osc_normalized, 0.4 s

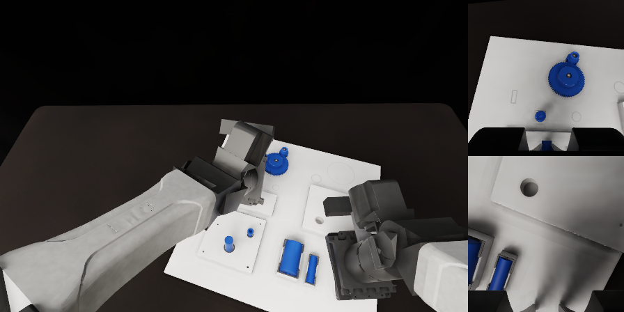R 269 -233 19, 16 1 -99, 5 -100 -1, 28. L 465 -66 36, 61 -27 -75, -29 -95 11, 10. Camera 175 -36 559, 59 0 -80, 0 -100 -1

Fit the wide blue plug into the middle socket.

[0.000, 0.000, 0.000, 0.000, 0.000, 0.000, 0.22, -0.057, 0.005, -0.024, 0.026, -0.207, -0.020, 1.00]
